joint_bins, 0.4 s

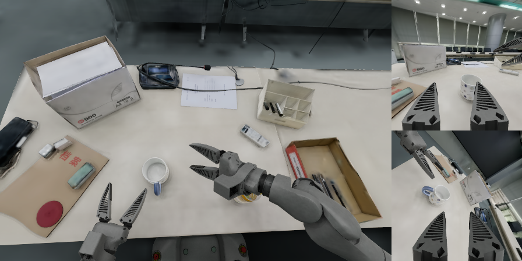R joints -37 -48 -37 -119 -14 -13 36, 530 32 180, 49 70 -52, 73 0 68, 74. L joints 97 24 -7 -114 -23 -9 -8, 444 271 114, 95 -21 -24, -21 -98 4, 118. Camera 365 63 760, 42 -7 -91, -6 -100 5

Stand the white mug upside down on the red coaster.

128 128 128 128 128 128 128 159 123 93 159 143 170 95 158 255
